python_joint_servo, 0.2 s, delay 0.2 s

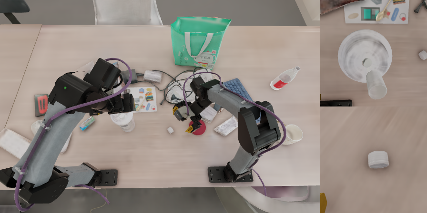R joints 22 109 71 -62 -44 -103, 240 -93 68, -37 59 -71, 86 52 -2, 92. L joints -31 85 103 -92 -1 -35, 238 170 276, 24 -11 -96, 5 -99 13, 92. Camera 4 21 850, 37 -2 -93, -3 -100 1
right.servo_j([0.376, 1.909, 1.245, -1.086, -0.760, -1.806])
right.gripper.move(0.092)
left.servo_j([-0.535, 1.488, 1.789, -1.608, -0.020, -0.603])
left.gripper.move(0.092)

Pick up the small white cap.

right.servo_j([0.457, 1.961, 1.205, -0.952, -0.773, -1.765])
right.gripper.move(0.066)
left.gripper.move(0.093)
